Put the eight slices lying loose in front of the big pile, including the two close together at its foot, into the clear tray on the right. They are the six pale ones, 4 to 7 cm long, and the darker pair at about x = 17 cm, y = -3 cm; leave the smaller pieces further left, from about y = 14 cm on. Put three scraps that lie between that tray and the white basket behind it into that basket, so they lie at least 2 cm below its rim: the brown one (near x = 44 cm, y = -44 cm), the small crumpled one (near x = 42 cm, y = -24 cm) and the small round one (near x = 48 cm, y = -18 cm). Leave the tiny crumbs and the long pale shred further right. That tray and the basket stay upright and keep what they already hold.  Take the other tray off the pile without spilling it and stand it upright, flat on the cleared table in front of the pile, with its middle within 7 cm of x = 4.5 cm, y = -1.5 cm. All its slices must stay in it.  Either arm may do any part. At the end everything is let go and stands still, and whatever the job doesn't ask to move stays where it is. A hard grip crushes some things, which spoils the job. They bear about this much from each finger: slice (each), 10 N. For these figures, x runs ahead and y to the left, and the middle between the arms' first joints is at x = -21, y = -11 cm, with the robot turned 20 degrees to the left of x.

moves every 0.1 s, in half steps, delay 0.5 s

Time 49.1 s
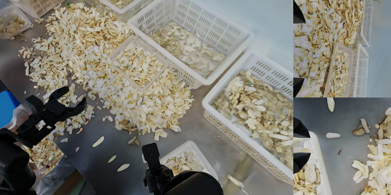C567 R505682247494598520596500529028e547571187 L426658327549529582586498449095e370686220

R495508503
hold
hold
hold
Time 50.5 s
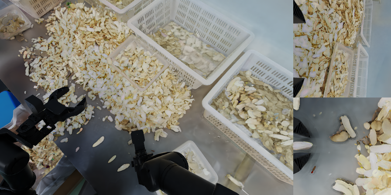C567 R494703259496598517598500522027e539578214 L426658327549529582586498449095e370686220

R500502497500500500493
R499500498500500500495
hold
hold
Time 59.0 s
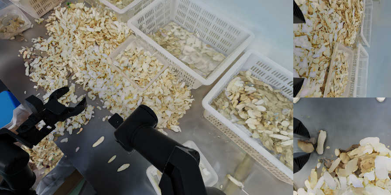C567 R487698274500600499567501575027e523582231 L426658327549529582586498449095e370686220

hold
hold
R520500501500502497500e505498494
R572500498501506494500e522494475
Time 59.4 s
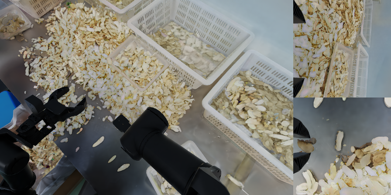C567 R493689270500600500567500575027e529576223 L426658327549529582586498449095e370686220

R638496488500512490500e544488447
R687496466498518487500e558486423
R703496438495520489500e564490406
R695502409491520491500e564498396
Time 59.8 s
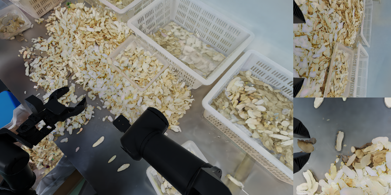C567 R494689270500600500567500574027e530576222 L426658327549529582586498449095e370686220

R667508393489520495500e557508396
R627514391488516501500e546514406
R586516407490512502500e533516425
R546514441494508502500e519512455
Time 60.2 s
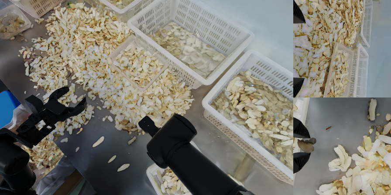C567 R524689266507600499573496569027e538575211 L426658327549529582586498449095e370686220

R514506475e507506483
R502500496
hold
hold
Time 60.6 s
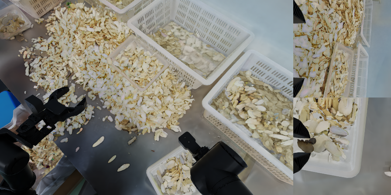C567 R555690245509599491580498560027e549576193 L426658327549529582586498449095e370686220

hold
R500512500
R500524500
R499532498
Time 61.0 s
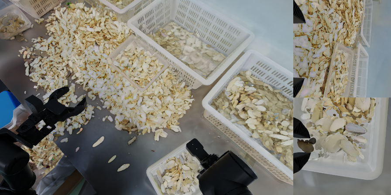C567 R559692240508599489581500558027e551577188 L426658327549529582586498449095e370686220

R497524500
R497512500500500500511
R498504501500500500511
R497476500500500500509
R497452500
R467428506500500500495
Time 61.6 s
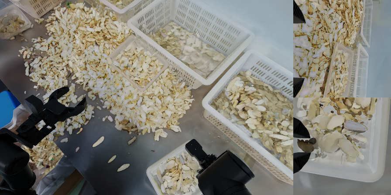C567 R559696240508599489581500558027e552579189 L426658327549529582586498449095e370686220

R435420504500500500494
R451448510502498499495
R486482508
hold
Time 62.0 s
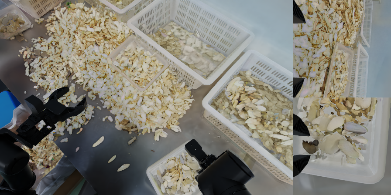C567 R559694240508599489581500558037e551578189 L426658327549529582586498449095e370686220

hold
hold
R489502512502488499500e497498510
R459506546503460493500e483492539
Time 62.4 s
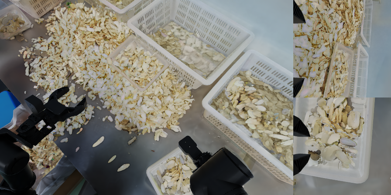C567 R551682241508599489581500558033e548572188 L426658327549529582586498449095e370686220

R400518580501424492500e464488581
R326538590500394497500e447492613
R259558564496374505500e433506628
R216568509490368514500e424522629
R211566451486378522500e424532615
R260548417486402525500e435534588
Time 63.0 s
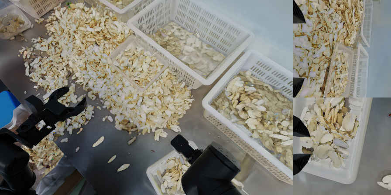C567 R545683248514599493568496573032e545571193 L426658327549529582586498449095e370686220

R352526428490438517500e460524550
R441510465496476508500e482512520
R487502492
hold
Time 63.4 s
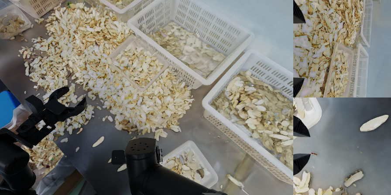C567 R496693258511599504486498599032e533572216 L426658327549529582586498449095e370686220

hold
hold
R503512500
R503524500500502500500
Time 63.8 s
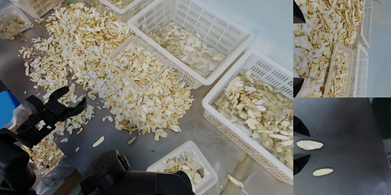C567 R470698248500600500450500587032e525576227 L426658327549529582586498449095e370686220

R500532497
R499528498499502498500
R500516500499502498495e506526508
R500506500500502500495e511518502
R497500500501500502493
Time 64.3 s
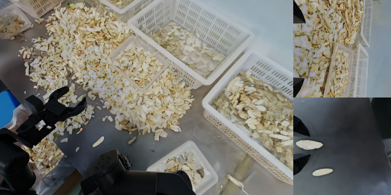C567 R470699248499600500451499587032e525577227 L426658327549529582586498449095e370686220

R497500500500498500493
R497500500500500500493
R498500501500500500493
R500500500500500500493
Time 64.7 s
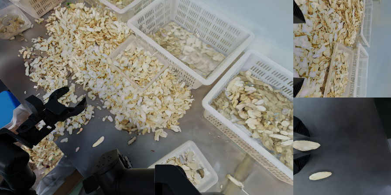C567 R470704248500600500452500588030e524581230 L426658327549529582586498449095e370686220

R500500500500500500495
hold
hold
hold
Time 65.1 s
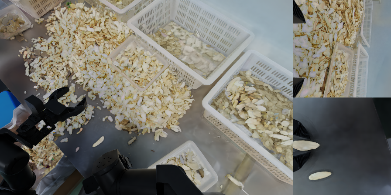C567 R470704248500600500452500588022e525582230 L426658327549529582586498449095e370686220

R500476500
R500450500
R532426500
R565418496
R550450499
R517484500
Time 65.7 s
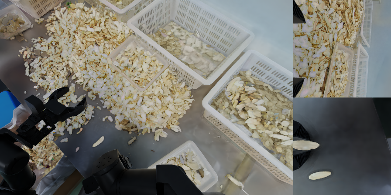C567 R470703247500600500452500588019e526580228 L426658327549529582586498449095e370686220

hold
hold
hold
R525498519502508499500e512502489
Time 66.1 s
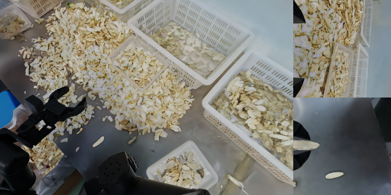C567 R477690247500600500452500588019e532572218 L426658327549529582586498449095e370686220

R593496566507530495500e538512464
R686496604510556490500e566526434
R764500590508572487500e579540410
R795510537501576484500e575548401
R765520484495566486500e557546414
R672520467494544492500e533532443
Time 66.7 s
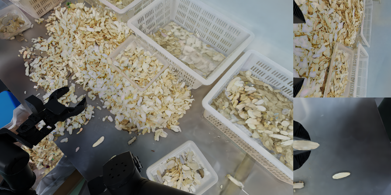C567 R483689250501600501456500590019e535572213 L426658327549529582586498449095e370686220

R572510481498518497500e513512476
R515500497
hold
hold
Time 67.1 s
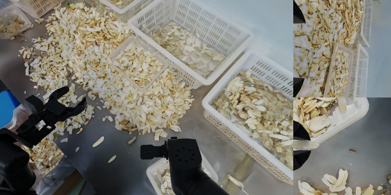C567 R534690262512599501502499600019e549579197 L426658327549529582586498449095e370686220

hold
hold
R501512502
R501524502
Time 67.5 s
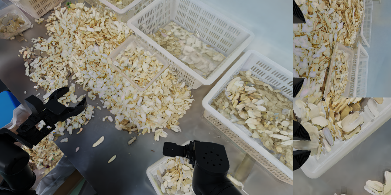C567 R549692259514599497515500599019e552582191 L426658327549529582586498449095e370686220

R499532498
R500522500
R500510500500500500511
R501504502500500500511
R500476500500500500509
R500452500
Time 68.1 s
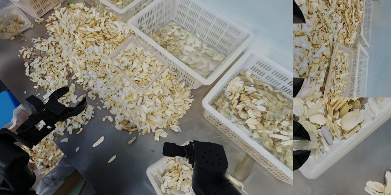C567 R549694259514599498515500599019e553583192 L426658327549529582586498449095e370686220

R466428504
R432420501
R446448504
R483482504
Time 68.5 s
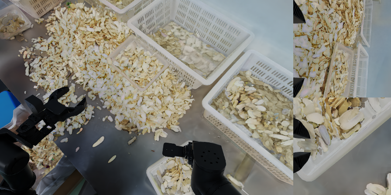C567 R549696259514599497515500599027e552584193 L426658327549529582586498449095e370686220

hold
hold
R483502507498494501500e496498512
R438512527497474502500e483496546
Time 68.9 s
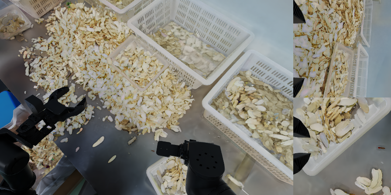C567 R542683259514599498515500599029e551578190 L426658327549529582586498449095e370686220

R371528547496450505500e466498587
R303546546494430512500e448508620
R246560522488418521500e433526635
R216564482486414529500e423544635
R223554448485422535500e421554617
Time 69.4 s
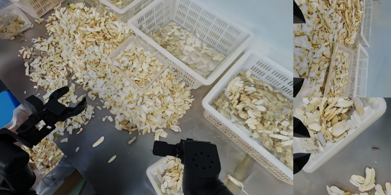C567 R538682260514599498510500599029e549577193 L426658327549529582586498449095e370686220

R268536428486438532500e430552588
R352516445491462521500e455538554
R439504477494486509500e482518520
R485502496
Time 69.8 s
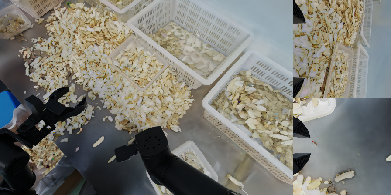C567 R495691267504600498460504592029e538579215 L426658327549529582586498449095e370686220

R498500501
hold
hold
hold
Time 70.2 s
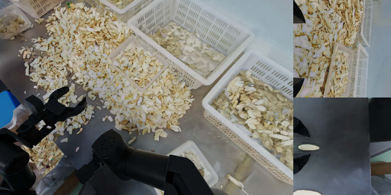C567 R456698256488599488429500570029e527587231 L426658327549529582586498449095e370686220

R497512500
R497524500
R499532498
R502528499
R503516500502500499495e507520503
R501506502502500499495e509514499
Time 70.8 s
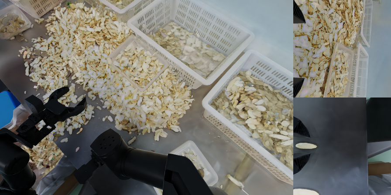C567 R455698256488598487428500570029e526588232 L426658327549529582586498449095e370686220

R498502497500500500493
R499500498500500500493
R500500500500500500493
R500500500500500500493
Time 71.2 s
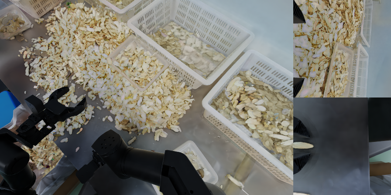C567 R455703256488598487428500570029e525591233 L426658327549529582586498449095e370686220

R500500500500500500493
R500500500500500500493
R500500500500500500493
R500500500500500500495
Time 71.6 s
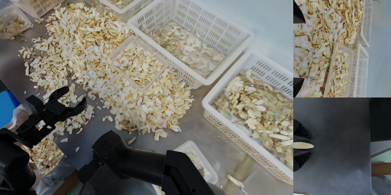C567 R455703256488599488429500570021e526593233 L426658327549529582586498449095e370686220

hold
hold
hold
R500476500
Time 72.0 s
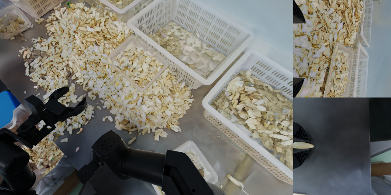C567 R455703256488599488429500570013e526593233 L426658327549529582586498449095e370686220

R500450500
R532426497
R566418490
R582416489
R581418487
R547452494
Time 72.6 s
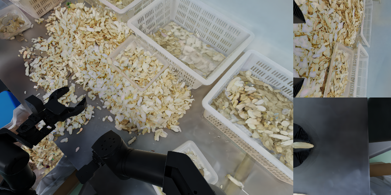C567 R455700255488598487429501570011e528591231 L426658327549529582586498449095e370686220

R514486502
R500500497
hold
R521502509501502502500e511502488
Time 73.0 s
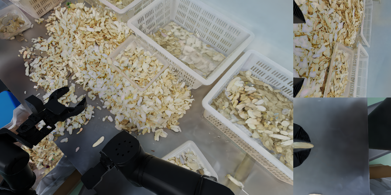C567 R468684253488598487428501570011e537583219 L426658327549529582586498449095e370686220

R581508531504510502500e532508458
R655518543506522501500e555520422
R707534523502528499500e564532399
R718548483499528498500e559540393
R687552454494524499500e544538403
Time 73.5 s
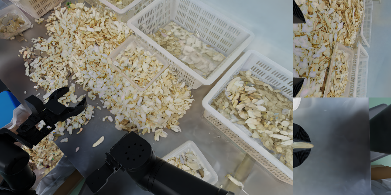C567 R472680252488598488428500570011e542581212 L426658327549529582586498449095e370686220

R620536455494516499500e524528437
R549516480497508500500e509510474
R510500498
hold
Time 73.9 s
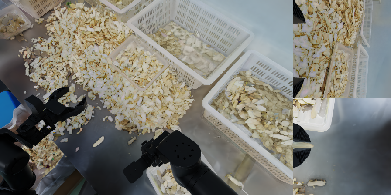C567 R504685257486599492438498578011e551585198 L426658327549529582586498449094e370686220

hold
hold
hold
R500510500
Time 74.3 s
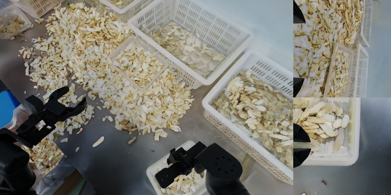C567 R525691250485598490445500584011e556590186 L426658327549529582586498449094e370686220

R500522500
R500520497500500500511
R500510497500500500511
R500478500500500500508
R500454500
R469430519502500499508
R439418538502498499508
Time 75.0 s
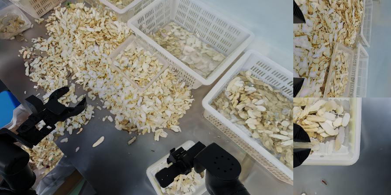C567 R525693251485598491445500584012e556590187 L426658327549529582586498449094e370686220

R455448527503496500506
R487484509
hold
hold
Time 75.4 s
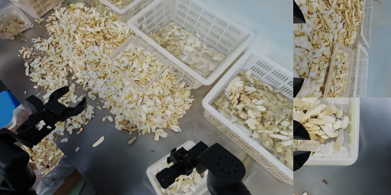C567 R524688251485598490446501584022e556589186 L426658327549529582586498449094e370686220

hold
R494508512499500498500e495500521
R472524544497498492500e482502564
R429548579499494491500e464518616
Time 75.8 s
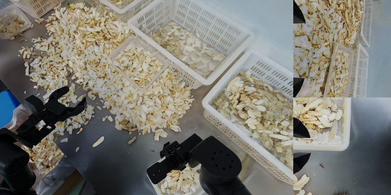C567 R517679255485598491445500584028e554584188 L426658327549529582586498449094e370686220

R373568594499490496500e446542646
R329578584500490503500e433566645
R320570561501490512500e433574620
R367546530499492513500e451556573
R442520511499498506500e479528529
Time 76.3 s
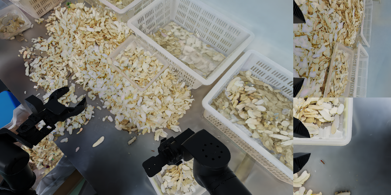C567 R514683261489599490445502583028e551586197 L426658327549529582586498449094e370686220

R486504505
hold
hold
hold
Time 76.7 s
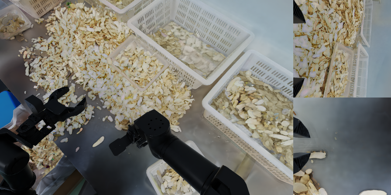C567 R483696276488599490439501579028e540595222 L426658327549529582586498449094e370686220

R500512500
R501524502500502500500
R501532502
R500528500500502500500
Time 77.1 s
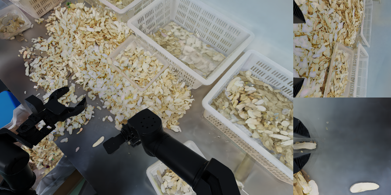C567 R478698277486599490439500579028e537598225 L426658327549529582586498449094e370686220

R500516500500502500495
R502506499500502500495
R502502499500500500493
R502502499498500501493
R499502498498500501493
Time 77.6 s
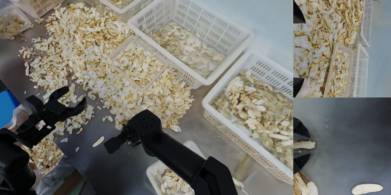C567 R478702277486599490440499580028e537600226 L426658327549529582586498449094e370686220

R500502500499500498493
R499502498499500498493
R499500498500500500495
hold
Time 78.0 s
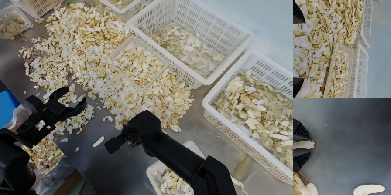C567 R479703278486599490440499580022e537601226 L426658327549529582586498449094e370686220

hold
hold
R500476500
R500450500
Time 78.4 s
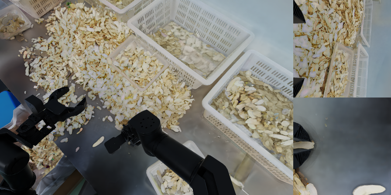C567 R478703278486599490440500580015e537601226 L426658327549529582586498449094e370686220

R528426488
R557416470
R541448478
R511482495
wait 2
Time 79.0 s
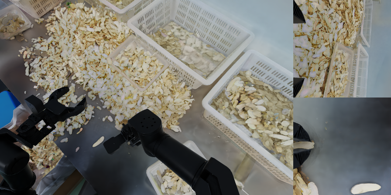C567 R480697276486598489440501580014e538598224 L426658327549529582586498449094e370686220

hold
R512498496e504496492
R547498479499498496500e518490473
R591498458498496494500e532482445
